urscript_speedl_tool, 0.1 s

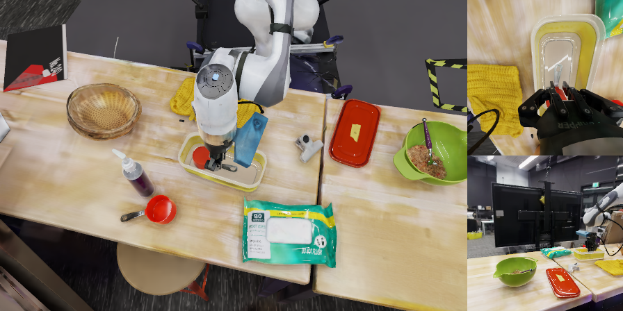R -39 786 388, 0 100 1, -36 1 -93, 28. Camera 821, 0 89 46, 100 0 0

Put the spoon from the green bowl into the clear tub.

speedl(in_tool([0.116, -0.050, -0.149, 0.08, 0.05, -0.44]), a=5)
rq_move(174)
